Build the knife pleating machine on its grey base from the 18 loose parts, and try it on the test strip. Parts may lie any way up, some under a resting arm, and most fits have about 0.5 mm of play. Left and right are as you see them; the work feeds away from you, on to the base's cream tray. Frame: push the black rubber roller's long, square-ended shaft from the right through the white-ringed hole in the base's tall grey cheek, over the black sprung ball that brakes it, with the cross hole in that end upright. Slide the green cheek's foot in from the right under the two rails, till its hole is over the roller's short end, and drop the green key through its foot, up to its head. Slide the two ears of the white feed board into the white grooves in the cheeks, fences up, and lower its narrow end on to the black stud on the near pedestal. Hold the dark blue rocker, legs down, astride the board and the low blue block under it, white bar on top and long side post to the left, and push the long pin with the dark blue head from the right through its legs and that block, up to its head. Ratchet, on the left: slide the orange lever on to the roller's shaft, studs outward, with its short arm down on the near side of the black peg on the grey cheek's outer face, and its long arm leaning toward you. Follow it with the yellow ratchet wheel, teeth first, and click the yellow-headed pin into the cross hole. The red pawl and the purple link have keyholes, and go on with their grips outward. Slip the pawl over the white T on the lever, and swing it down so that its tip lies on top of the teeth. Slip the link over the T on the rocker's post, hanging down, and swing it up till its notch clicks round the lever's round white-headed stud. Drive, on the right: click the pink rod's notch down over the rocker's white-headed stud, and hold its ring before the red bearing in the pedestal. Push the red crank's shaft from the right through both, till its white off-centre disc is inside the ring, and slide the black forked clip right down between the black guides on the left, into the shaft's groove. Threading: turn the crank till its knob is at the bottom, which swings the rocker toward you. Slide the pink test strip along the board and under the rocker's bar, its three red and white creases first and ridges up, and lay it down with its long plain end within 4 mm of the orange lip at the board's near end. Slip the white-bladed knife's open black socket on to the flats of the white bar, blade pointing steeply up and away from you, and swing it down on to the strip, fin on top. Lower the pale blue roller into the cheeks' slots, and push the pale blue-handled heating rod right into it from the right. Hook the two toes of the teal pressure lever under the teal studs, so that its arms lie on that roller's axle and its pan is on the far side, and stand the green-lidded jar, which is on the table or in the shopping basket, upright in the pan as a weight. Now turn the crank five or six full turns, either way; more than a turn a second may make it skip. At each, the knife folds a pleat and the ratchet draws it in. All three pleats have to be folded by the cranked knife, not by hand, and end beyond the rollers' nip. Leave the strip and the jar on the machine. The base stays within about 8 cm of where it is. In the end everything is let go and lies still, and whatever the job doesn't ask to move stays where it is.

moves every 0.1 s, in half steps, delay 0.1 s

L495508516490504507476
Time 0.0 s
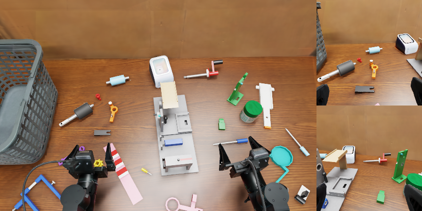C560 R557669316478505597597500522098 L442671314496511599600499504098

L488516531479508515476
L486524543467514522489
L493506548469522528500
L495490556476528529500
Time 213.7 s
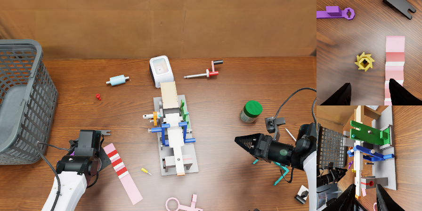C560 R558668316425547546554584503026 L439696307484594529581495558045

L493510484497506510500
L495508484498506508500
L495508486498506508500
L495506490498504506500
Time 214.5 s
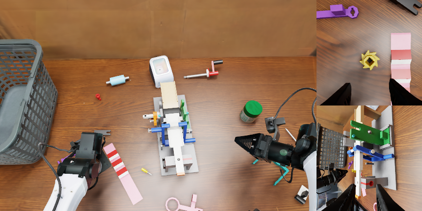C560 R558668316425547546554584503026 L438698305481594528583500556045

hold
hold
L496520506
L493540512
L494538506
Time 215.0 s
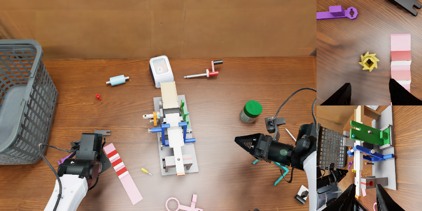C560 R558668316425547546554584503026 L438700307481593531584498555045

L492540500492500500500
L492536506
L492532506
L492530502
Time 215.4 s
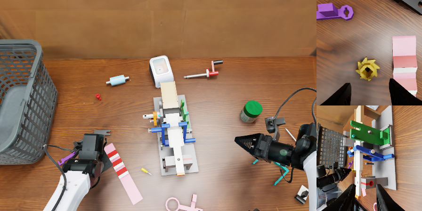C560 R558668316425547546554584503026 L438705308481594529584500554045

L492526504
L492526502
L494520498
L494518500
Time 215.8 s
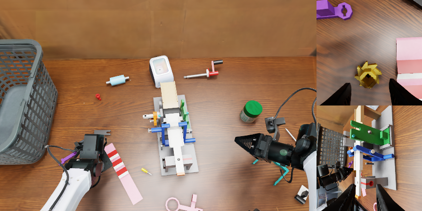C560 R558668316425547546554584503026 L437708309481594529584500554045

L494520502
L494522502
L496522500
L496516500
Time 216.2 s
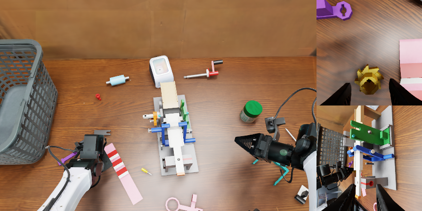C560 R558668316425547546554584503026 L436710309480594529584500554045

L498512500
L498508498
L498508498
L498508498
L498508498
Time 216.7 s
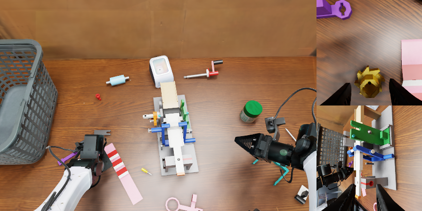C560 R558668316425547546554584503026 L436711309480594529584501555045

L500506500
L502504500
hold
hold
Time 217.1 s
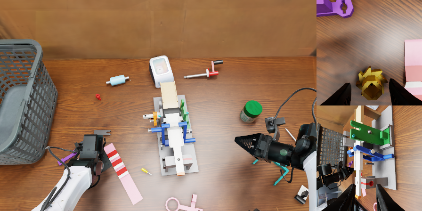C560 R558668316425547546554584503026 L436712309481594528583501555045

hold
hold
hold
L500500500500500500471
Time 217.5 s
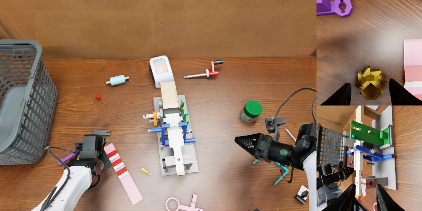C560 R558668316425547546554584503026 L436712309481594528584500555045

L500498500502500500471
L500498500502500500487
hold
hold
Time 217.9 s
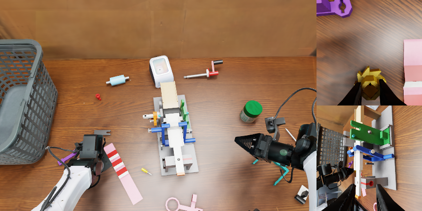C560 R558668316425547546554584503026 L436712309481594528584500555021

hold
L500500500500500500506
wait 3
L500482500500500500490
L500464500
L500446506
L499432524510500501490
L510440546511496485490
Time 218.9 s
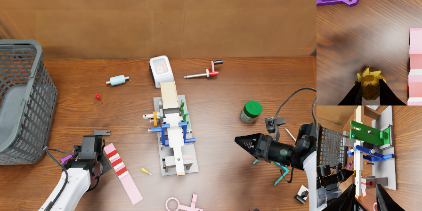C560 R558668316425547546554584503026 L436708306481595524584502555020

L523456555506492470490
L533468558502492458490
L541476556499492452490
L545478556499490448490
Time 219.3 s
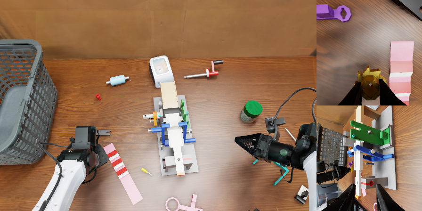C560 R558668316425547546554584503026 L438704312495597524581490558020

L547476556501490446490
L549476555501488444490
L551474555499488444490
L551474555499488444490
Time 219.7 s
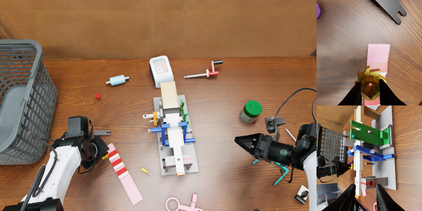C560 R558668316425547546554584503026 L444702319518596522572472563020

L549472555499488444490
L549472555499488444490
L549470555497488442490
L549470555497488442490
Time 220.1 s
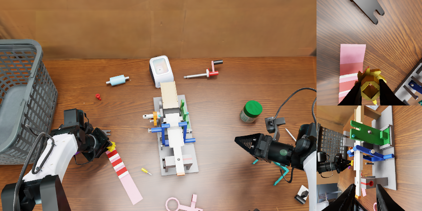C560 R558668316425547546554584503026 L449701325541589522559456568020

L547468556497488442490
L547468556497488442490
L545466558497488442490
L545466558497488442490
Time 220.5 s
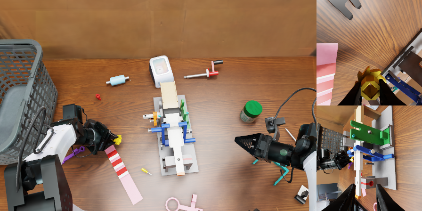C560 R558668316425547546554584503026 L455700332561576522542445572020

L545464558497488440490
L545464556497488440490
L545462554495490438490
L545462552493490438490
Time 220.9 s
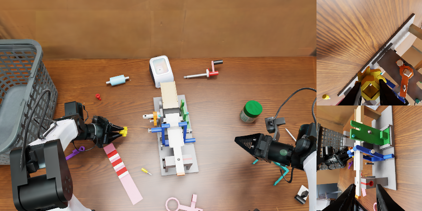C560 R558668316425547546554584503026 L461698339577558526522437574020

L545462552491490438490
L544462544489492441490
L544466532483494445490
L541478510480500457490
